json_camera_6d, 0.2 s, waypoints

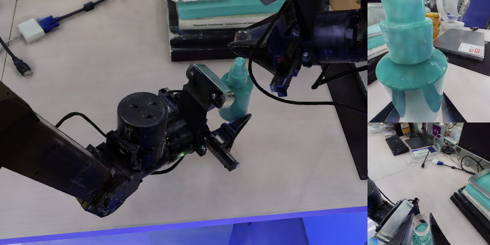R 75 -101 540, -82 -7 57, 42 -74 52, 19. L 77 -24 653, 78 -39 49, 61 66 -44, 46. Camera 617, 0 -55 -83
{"right": {"position": [0.075, -0.101, 0.540], "rotation": [-0.389, -0.664, -0.638, 0.422, -0.744, 0.518], "gripper": 0.019}, "left": {"position": [0.077, -0.024, 0.653], "rotation": [0.150, -0.642, -0.752, 0.611, 0.658, -0.440], "gripper": 0.046}}

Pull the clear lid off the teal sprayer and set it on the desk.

{"right": {"position": [0.085, -0.094, 0.538], "rotation": [-0.389, -0.664, -0.638, 0.421, -0.744, 0.518], "gripper": 0.000}, "left": {"position": [0.070, -0.022, 0.654], "rotation": [0.157, -0.648, -0.746, 0.610, 0.657, -0.442], "gripper": 0.000}}
